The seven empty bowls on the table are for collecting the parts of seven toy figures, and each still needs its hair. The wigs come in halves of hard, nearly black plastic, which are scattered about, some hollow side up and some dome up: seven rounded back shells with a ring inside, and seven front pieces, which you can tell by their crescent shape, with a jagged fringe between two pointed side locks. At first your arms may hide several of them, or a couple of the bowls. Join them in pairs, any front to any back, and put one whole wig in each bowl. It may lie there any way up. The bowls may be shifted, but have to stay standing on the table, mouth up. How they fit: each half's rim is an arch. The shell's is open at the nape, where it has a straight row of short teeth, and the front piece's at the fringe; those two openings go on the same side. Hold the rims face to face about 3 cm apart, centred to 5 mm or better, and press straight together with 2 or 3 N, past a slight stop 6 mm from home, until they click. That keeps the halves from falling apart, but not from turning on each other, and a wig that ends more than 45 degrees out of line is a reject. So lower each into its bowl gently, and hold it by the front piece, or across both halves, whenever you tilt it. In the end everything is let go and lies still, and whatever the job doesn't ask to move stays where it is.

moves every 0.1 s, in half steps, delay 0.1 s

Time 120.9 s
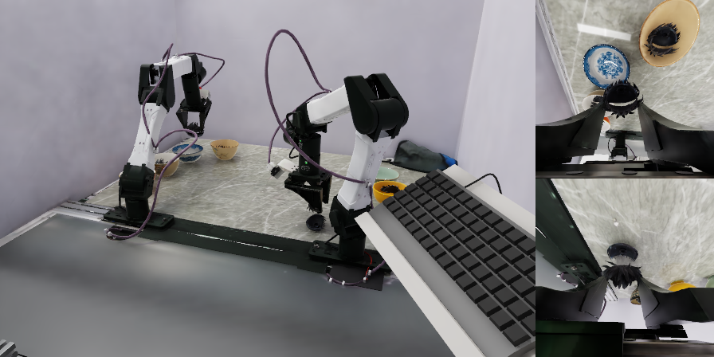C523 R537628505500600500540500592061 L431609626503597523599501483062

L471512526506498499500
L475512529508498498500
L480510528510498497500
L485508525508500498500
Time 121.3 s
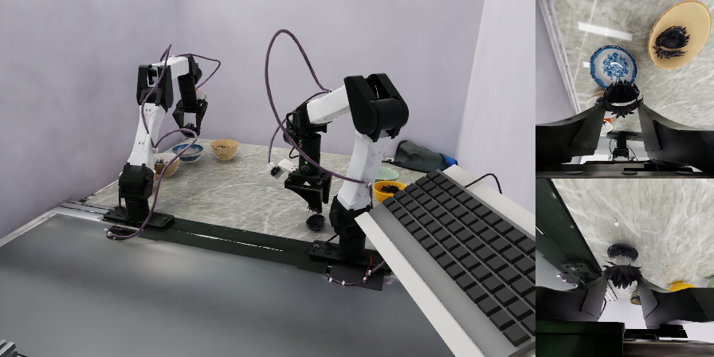C523 R537628505500600500540500592061 L428610628503597523599501485062

L486510523506500499500
L485514521
L484514524506500499500
L486510523508500498500
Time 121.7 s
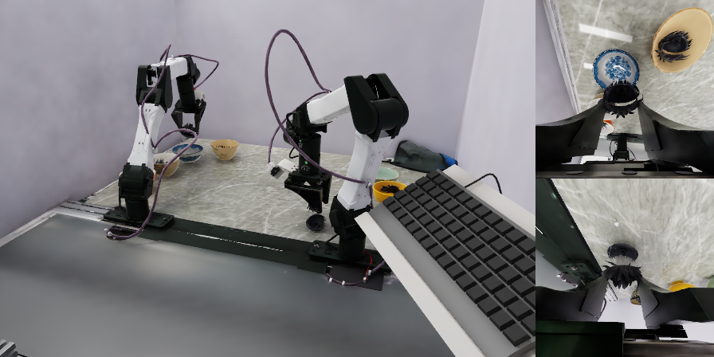C523 R537628505500600500540500592061 L426611629503597524599501486062

L489506521508500498500
L491506517506502499500
L493506511
L494506510
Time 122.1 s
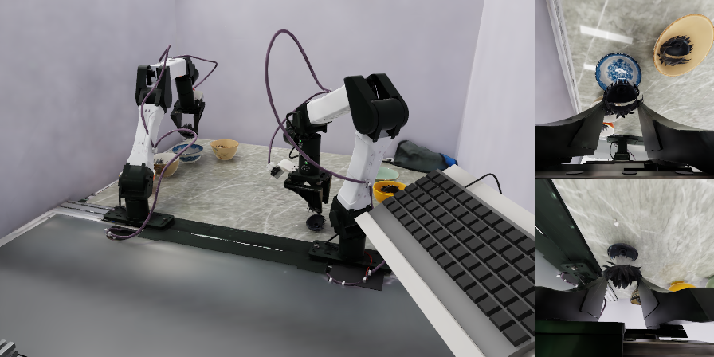C523 R537628505500600500540500592061 L425612631503597526599501487062

L494506510
L495506508
L496506505
L497506499
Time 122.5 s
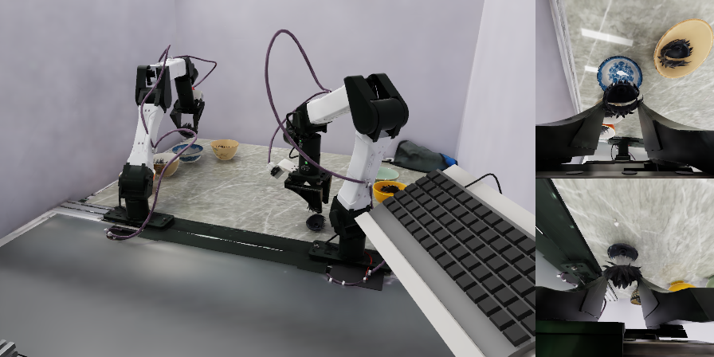C523 R537628505500600500540500592061 L425612632503596527599501486062

hold
hold
hold
L502496499
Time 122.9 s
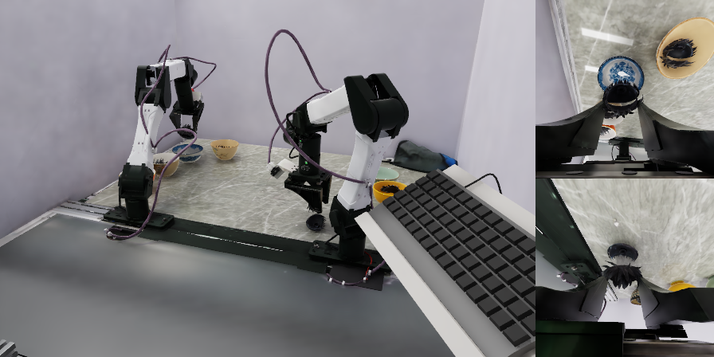C523 R537628505500600500540500592061 L424613632502596527599502486062

L502496499
L502496499
L502496499
L502496499
L502496499
R500506500499498498500 L502506499
R499512498499496498500 L500518500
R499522498499494498500 L500546500
R497528499500492500500 L498564501
R498530504502492499500 L497566507506498499500
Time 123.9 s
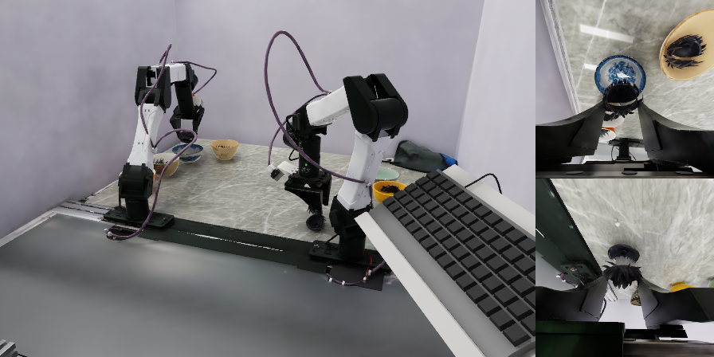C523 R537630504501600499539500592061 L424620631502597523599501486062

R497528507503492501500 L498554515512498497500
R495530508503494501500 L498528524517498497500
R495530508503494501500 L498512527519498496500
R495534508 L499494526517498497500
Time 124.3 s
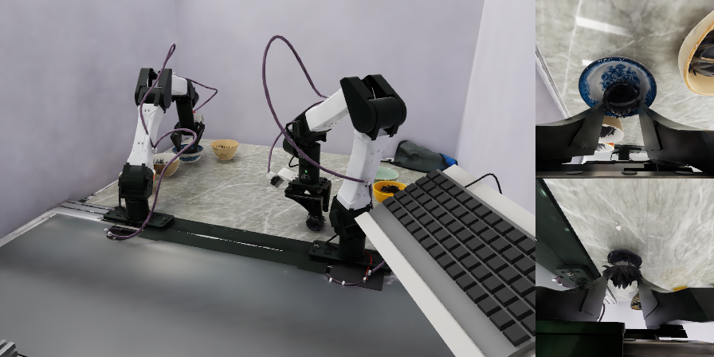C523 R537634504501600499538501593061 L423633629502598520599501486062

R495534508 L501486521515498498500
R497528507 L500482512511500498514
R494522506 L500480507509500499510
R496520505 L500474504508500498508
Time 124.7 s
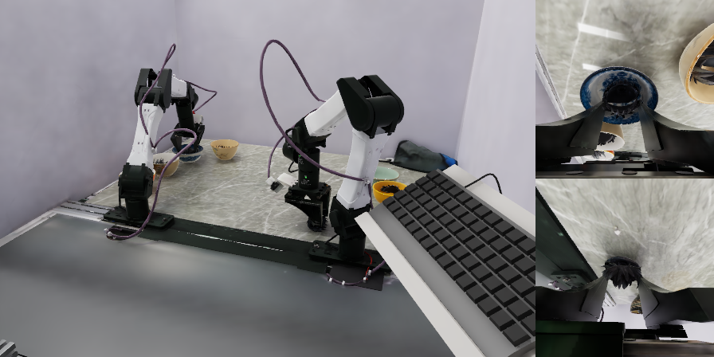C523 R537638504501600499537500593061 L423635631502597524599501486068

R496520505 L500468504506500499500
R494520506 L499444503506500499500
R494520506 L499420503506500499500
R494514506 L497394488506500499500
R496510505 L496376474508500498500
